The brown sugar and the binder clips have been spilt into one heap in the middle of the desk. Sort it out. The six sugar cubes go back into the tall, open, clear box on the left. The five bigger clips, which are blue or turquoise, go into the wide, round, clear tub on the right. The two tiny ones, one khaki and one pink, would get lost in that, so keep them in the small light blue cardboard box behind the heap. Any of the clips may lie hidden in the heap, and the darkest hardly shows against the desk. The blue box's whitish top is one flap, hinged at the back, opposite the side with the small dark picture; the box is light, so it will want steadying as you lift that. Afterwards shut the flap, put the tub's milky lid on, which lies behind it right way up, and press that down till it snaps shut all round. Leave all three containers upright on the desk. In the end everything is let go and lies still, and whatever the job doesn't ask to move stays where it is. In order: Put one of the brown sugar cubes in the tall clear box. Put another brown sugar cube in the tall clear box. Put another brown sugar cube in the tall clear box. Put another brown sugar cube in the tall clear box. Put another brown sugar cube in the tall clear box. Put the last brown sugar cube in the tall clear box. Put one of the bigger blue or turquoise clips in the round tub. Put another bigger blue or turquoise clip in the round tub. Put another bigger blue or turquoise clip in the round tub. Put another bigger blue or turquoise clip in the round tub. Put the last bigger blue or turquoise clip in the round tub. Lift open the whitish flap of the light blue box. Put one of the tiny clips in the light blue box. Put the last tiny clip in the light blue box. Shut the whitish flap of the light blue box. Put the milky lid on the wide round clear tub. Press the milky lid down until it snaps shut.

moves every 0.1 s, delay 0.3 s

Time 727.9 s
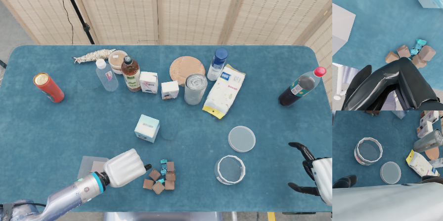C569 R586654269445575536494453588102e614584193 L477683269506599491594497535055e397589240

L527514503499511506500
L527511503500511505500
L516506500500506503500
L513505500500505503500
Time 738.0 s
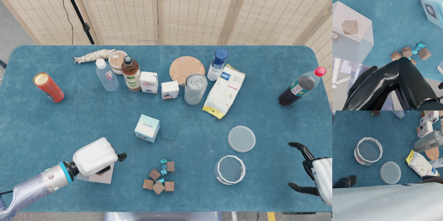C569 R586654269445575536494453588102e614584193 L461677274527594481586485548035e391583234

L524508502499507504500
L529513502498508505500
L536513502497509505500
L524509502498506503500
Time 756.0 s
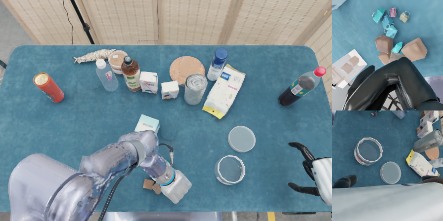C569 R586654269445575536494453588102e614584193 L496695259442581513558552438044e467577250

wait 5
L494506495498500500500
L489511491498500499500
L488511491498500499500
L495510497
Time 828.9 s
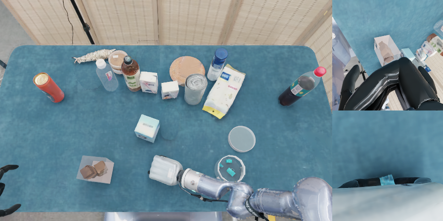C569 R497710270497600491402499522020e575612243 L396660255555576535499459591098e417626145

R501501499
hold
hold
hold
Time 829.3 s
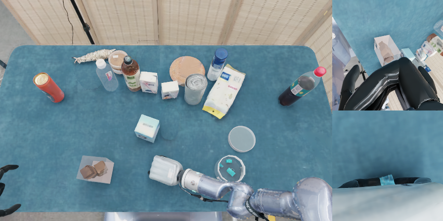C569 R497710270498600492402499522020e577611243 L396660255555576535499459591098e417626145

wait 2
R507487500
R514472501500502501490
R521471506502505504490
R527479505503506506490
R531484504503505505490
R530483504503505505490
R530482505503505506490
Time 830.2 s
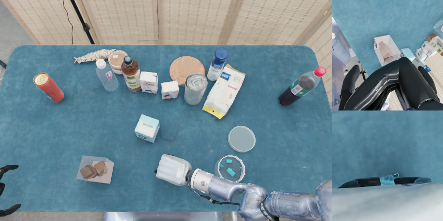C569 R507702270495600493404497527020e584605241 L396660255555576535499459591098e417626145

R530483504503505506490
R517488504503503503490
R517489503502503503490
R524485503503504505490
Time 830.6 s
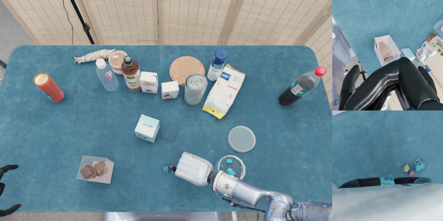C569 R521696271488599496407490534020e593602235 L396660255555576535499459591098e417626145

R533485505503505505490
R517489503502503504490
R518493504503503503490
R526493503503504505490
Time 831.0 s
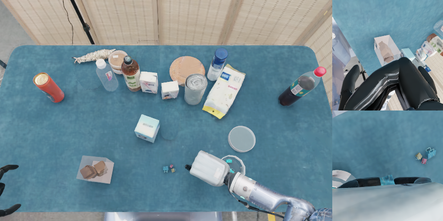C569 R531693271483599498409486540020e598600231 L396660255555576535499459591098e417626145

R532494504503505504490
R518494503503502503490
R513495503503502503490
R513496502502502504490
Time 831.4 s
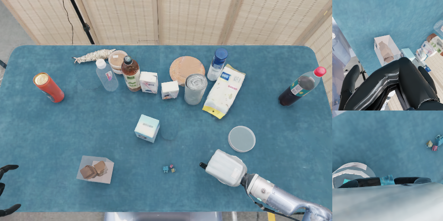C569 R542692272480598501413481545020e601600226 L396660255555576535499459591098e417626145

R513498501501502503490
R510497502502501503490
R507497502502501503490
R505497501
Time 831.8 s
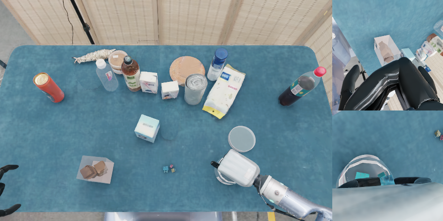C569 R549692273477597503415479548020e603601223 L396660255555576535499459591098e417626145

R503496501
R503496502502500502490
R503496502502501502490
R503497501
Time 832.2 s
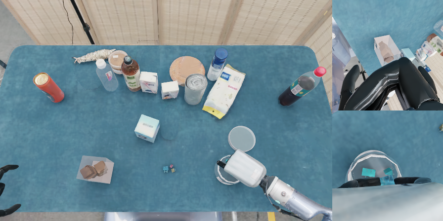C569 R553692273476597504416477549020e604603222 L396660255555576535499459591098e417626145

R501496502
R499496501
R497496500
R497496501
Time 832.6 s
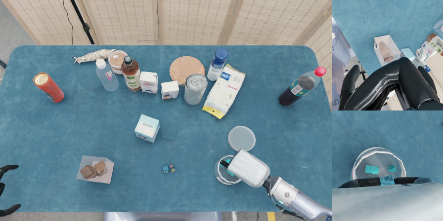C569 R555692273475597506417476551020e604604221 L396660255555576535499459591098e417626145

R496496501
R496496501
R497497501
R498498501
R498498501
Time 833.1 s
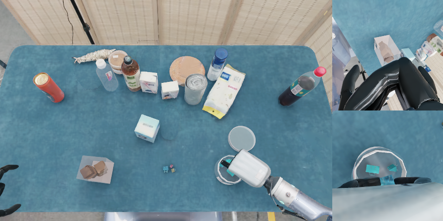C569 R555692273475597506417475550020e604604221 L396660255555576535499459591098e417626145

hold
hold
hold
hold
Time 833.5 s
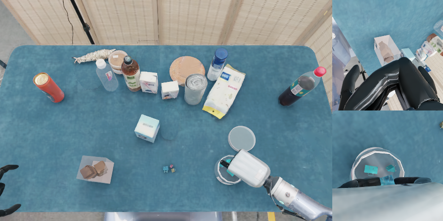C569 R554691273474596506417475550020e604604221 L396660255555576535499459591098e417626145

R501507500
R501513500
R500516498
R500517498
R500511498499500501514
R499504498499500501512
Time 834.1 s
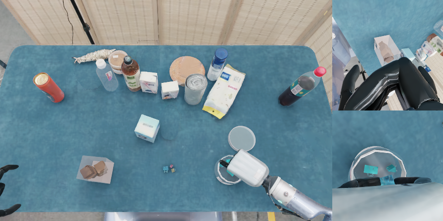C569 R555695274474596507417475550020e603607221 L396660255555576535499459591098e417626145

R500500499500500501508
hold
R500501498
R500502498
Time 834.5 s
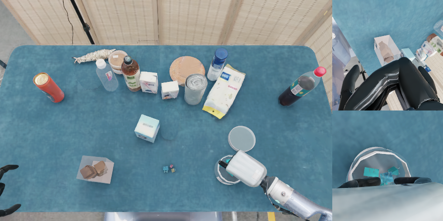C569 R554697274473596506417474550022e602611221 L396660255555576535499459591098e417626145

R492486498497504500505
R485469499495507499505
R475475504493512500507
R469492504490515500506
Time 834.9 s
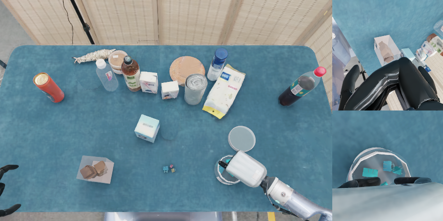C569 R553696272474596505418475552023e603608221 L396660255555576535499459591098e417626145

R480500500492509500500
R480500501493510500506
R473501502491515499505
R463502499487517502506
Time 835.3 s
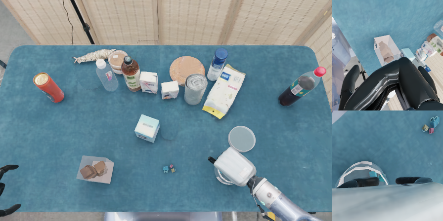C569 R542689273474597499427481566027e604600221 L396660255555576535499459591098e417626145

R465506500487517502505
R465509500488517502505
R466511500488517501505
R469512500489516501505
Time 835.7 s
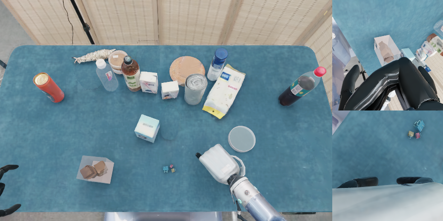C569 R530691274477597492442493581031e600605226 L396660255555576535499459591098e417626145

R474512501491513501500
R481510501493511500500
R490505501497506499500
R492504501497505499500
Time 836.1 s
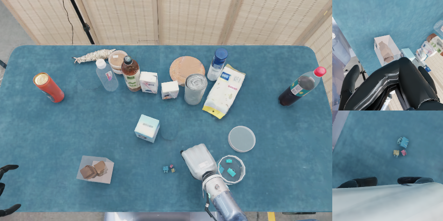C569 R517695274473595482461506592033e587613236 L396660255555576535499459591098e417626145

R492505502497506499500
R489504501497505500500
R492504501497504500500
R494503501498504500500
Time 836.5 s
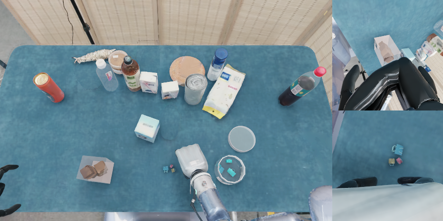C569 R513698274472594480470511595033e579617239 L396660255555576535499459591098e417626145

R494503500498503500500
R494503500498503500500
R494503501498503500500
R496502501
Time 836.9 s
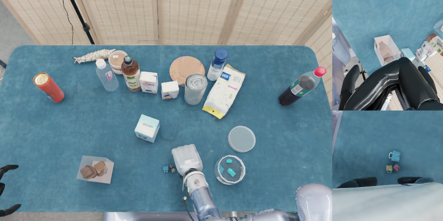C569 R510699274471593478474514596033e574619240 L396660255555576535499459591098e417626145

hold
hold
hold
hold
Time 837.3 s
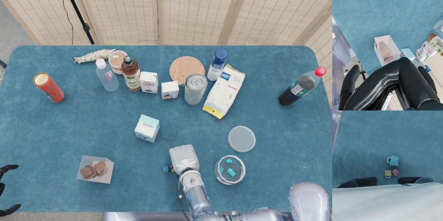C569 R508700274470593477477516596033e571621241 L396660255555576535499459591098e417626145

R491506501500501499505
R483511501500501499505
R481511499
R487508500
R491508500
R493509500
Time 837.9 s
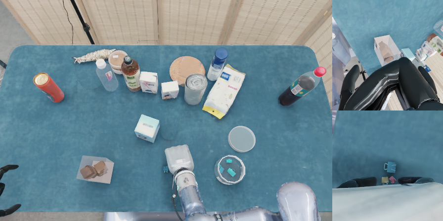C569 R503703275471593478478516596035e566623241 L396660255555576535499459591098e417626145

R495508500
R495507499
R496506500
R497506500500499501486e495497503
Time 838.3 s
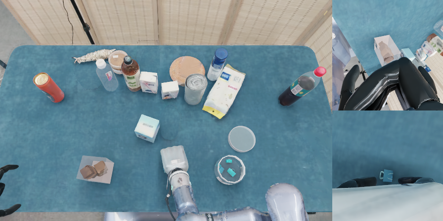C569 R500707275471593477478516596035e562625241 L396660255555576535499459591098e417626145

R499506500500499501486e495496504
R500506499500499499494
R501504498499500499475
R501503498499500500475
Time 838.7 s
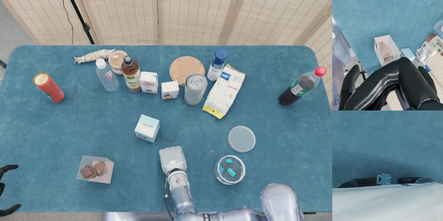C569 R499709275470593478477516596027e561626241 L396660255555576535499459591098e417626145

R501502498499500500489
R501502498499500500489
R501502498500500500489
R501502498
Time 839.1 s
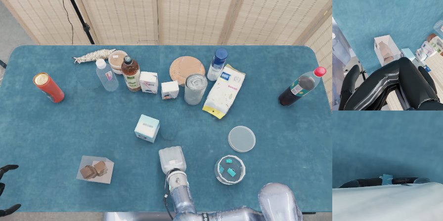C569 R499709275470593478477516596015e560625241 L396660255555576535499459591098e417626145

R501502498
R501502499
R501502499
R501502498
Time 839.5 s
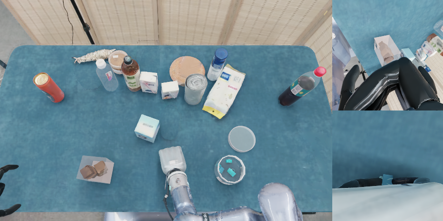C569 R499709275470593478477515596015e561625241 L396660255555576535499459591098e417626145

R501502498
R501502499
R501502499
R501502498
R501502498
R501502499
R501502499
R501502498
R506487498
R512472498
R523472503503501500490
R531482501504501500490
R535487499503501500490
R521492501
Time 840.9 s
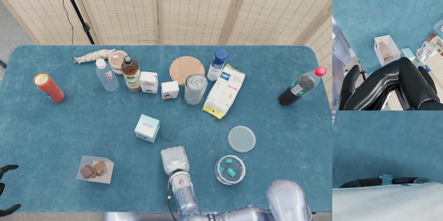C569 R504702274470593478477515596015e566621242 L396660255555576535499459591098e417626145

R521491501503500500490
R527487499503499500490
R536487501503501499490
R520492501
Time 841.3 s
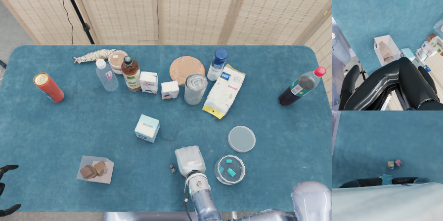C569 R514698273470593481477512597015e576617241 L396660255555576535499459591098e417626145

R520492500503500500490
R527489499504499501490
R536489499503500500490
R520492499
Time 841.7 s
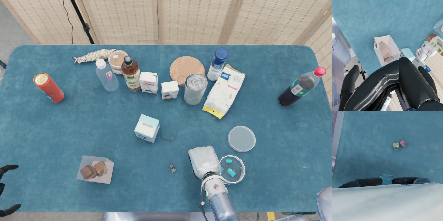C569 R525694273470594484477509597015e585612237 L396660255555576535499459591098e417626145

R521496500502500500490
R528497499503500501490
R535498499503500499490
R521498499
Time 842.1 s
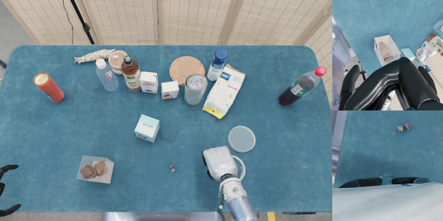C569 R536691272469594487477506597015e594606232 L396660255555576535499459591098e417626145

R517499499502500500490
R517500500503500500490
R518501500
R513500500
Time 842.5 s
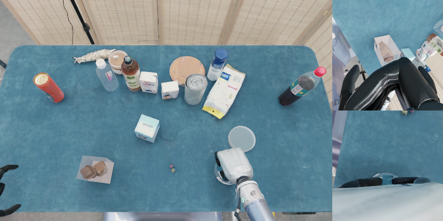C569 R546691271469595490478503597015e601602226 L396660255555576535499459591098e417626145

R511500500
R509500500502500500490
R507499500
R507499501e501495499
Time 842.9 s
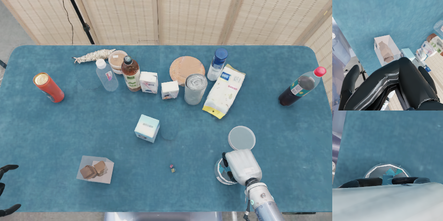C569 R553691271470595491478502598015e604600222 L396660255555576535499459591098e417626145

R507499501e501495500
R507500501
R504499501
R502499501
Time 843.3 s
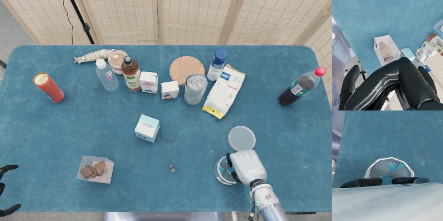C569 R556691271470595492478501598015e605599221 L396660255555576535499459591098e417626145

hold
hold
hold
R500505501
